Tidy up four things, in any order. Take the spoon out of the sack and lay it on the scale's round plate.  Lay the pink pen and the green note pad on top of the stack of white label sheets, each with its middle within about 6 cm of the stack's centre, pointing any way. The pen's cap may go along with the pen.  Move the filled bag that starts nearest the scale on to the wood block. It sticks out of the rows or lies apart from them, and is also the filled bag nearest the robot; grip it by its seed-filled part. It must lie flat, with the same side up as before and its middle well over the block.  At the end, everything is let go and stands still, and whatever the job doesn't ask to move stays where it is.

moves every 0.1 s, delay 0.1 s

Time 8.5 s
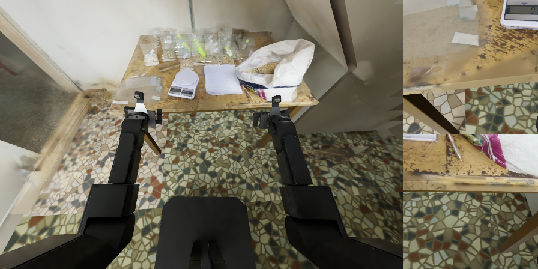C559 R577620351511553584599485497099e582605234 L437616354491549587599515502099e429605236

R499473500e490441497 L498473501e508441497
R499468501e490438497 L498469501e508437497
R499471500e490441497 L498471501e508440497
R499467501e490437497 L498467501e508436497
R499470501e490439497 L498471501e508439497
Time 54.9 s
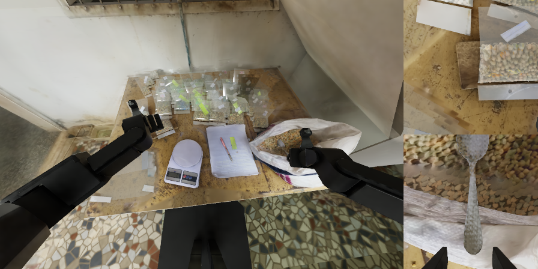C559 R595629297514593533599489487032e637556236 L437624333478585549591499541099e400582259

R504509503
R503508503
R501504502
hold
hold
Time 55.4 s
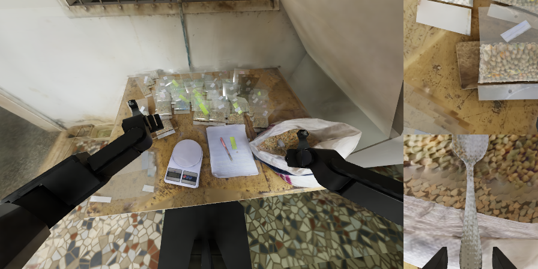C559 R596633298515594532598489487032e636559236 L437624333478585549591499541099e400582259

hold
hold
R501499501501499500468
R501499501501499500468
R502499499500500500482
R502499499499500500488
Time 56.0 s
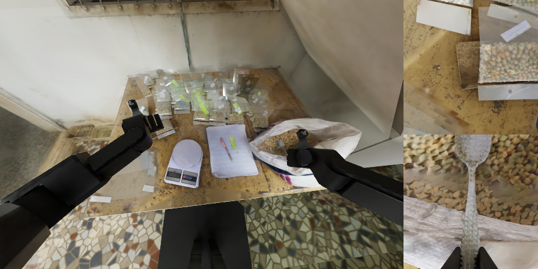C559 R595633299514593533599489487013e636559236 L437624333478585549591499541099e400582259

R502499499500500500488
R501499499500500500488
hold
hold
hold
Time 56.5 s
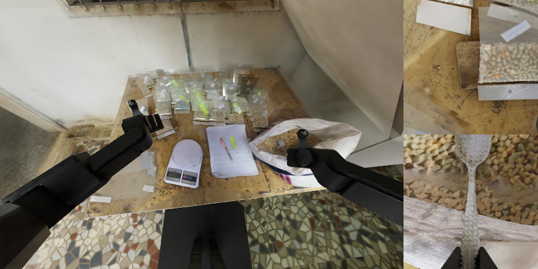C559 R595633299514593533599490487013e636558235 L437624333478585549591499541099e400582259

hold
R500492495502500499490
R499483491505500498490
R492473485509498499490
R484466484513496500490
R469469485517491500490
R457475487520487501490
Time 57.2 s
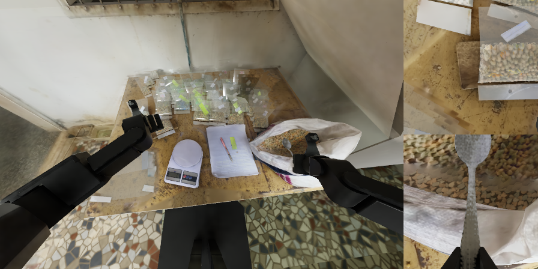C559 R595624293518587546598487487013e638556231 L437624333478585549591499541099e400582259

R446489485518484503490
R441498484516483504490
R436503490513481505490
R435504494512480505490
R433507504509479504490e479532505
